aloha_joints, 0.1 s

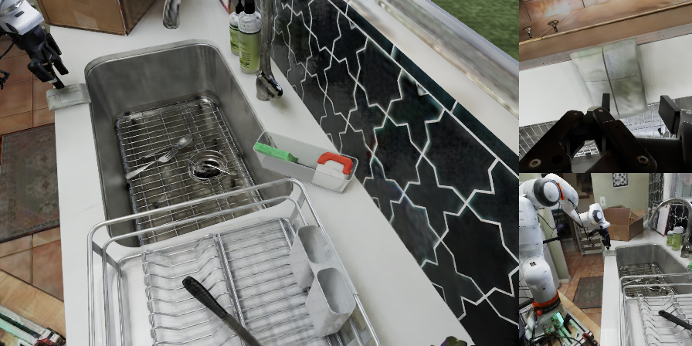R joints -9 6 22 -119 -18 130 83, 584 93 303, 14 -16 -98, 86 51 4, 55. Camera 11 -739 920, 59 26 -76, 40 -92 0
[-0.152, 0.112, 0.380, -2.082, -0.310, 2.277, 1.444, 0.63]

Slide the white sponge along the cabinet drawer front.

[-0.137, 0.015, 0.373, -2.240, -0.397, 2.442, 1.744, 0.61]
